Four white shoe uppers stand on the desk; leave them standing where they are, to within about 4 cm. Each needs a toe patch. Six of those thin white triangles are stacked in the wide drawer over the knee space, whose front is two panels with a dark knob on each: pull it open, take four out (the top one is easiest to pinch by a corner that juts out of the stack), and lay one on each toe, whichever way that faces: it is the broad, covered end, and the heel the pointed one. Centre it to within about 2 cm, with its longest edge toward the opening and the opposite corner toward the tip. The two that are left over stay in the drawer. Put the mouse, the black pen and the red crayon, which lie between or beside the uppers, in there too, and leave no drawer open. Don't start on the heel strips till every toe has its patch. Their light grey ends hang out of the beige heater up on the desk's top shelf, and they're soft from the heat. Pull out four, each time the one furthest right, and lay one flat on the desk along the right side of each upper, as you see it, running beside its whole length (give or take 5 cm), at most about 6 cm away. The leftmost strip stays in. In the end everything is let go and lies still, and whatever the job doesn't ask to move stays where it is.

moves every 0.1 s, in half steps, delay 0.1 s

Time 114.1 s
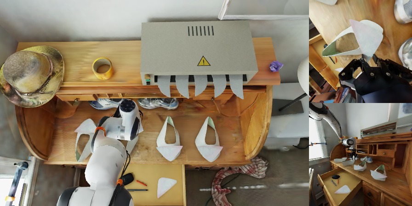C570 R464811319499600493539506592040e452675229

R477538528
R480534527
R484530525
R486526525
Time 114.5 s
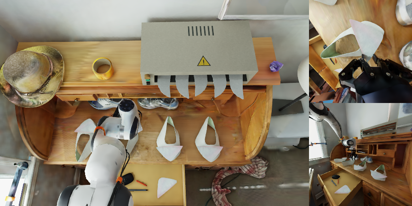C570 R463813320499600493538507592040e452676230

R486524525
R486524522
R487524520
R491520516
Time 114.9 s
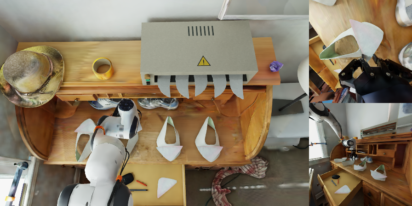C570 R462814321499600493537507592040e451677231

R496512512
R500504507
R502496504
R503494500
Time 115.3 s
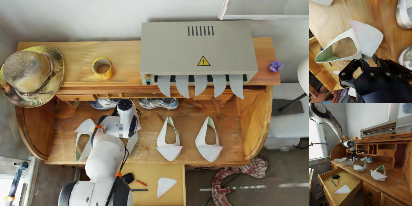C570 R461817323500600493537506593040e451679233

R502494497
R501496496
R502496494
R502496494
R502496494
R502496494
R501496496
R499496494
R499496494
R501494488
R505494484
